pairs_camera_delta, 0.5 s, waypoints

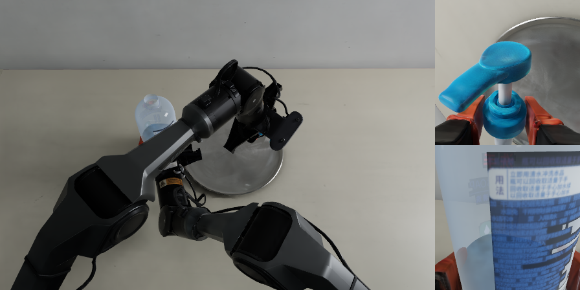R -135 -16 788, -25 -75 61, 97 -21 13, 80. L 90 -39 725, 26 22 94, -61 79 -2, 37. Camera 727, 0 -54 -84

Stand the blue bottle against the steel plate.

R: position x=+0 y=+0 z=+0 grip=-41 | L: position x=-23 y=+48 z=+52 rotation rx=-0.1 ry=-6.3 rz=+19.4 grip=-37
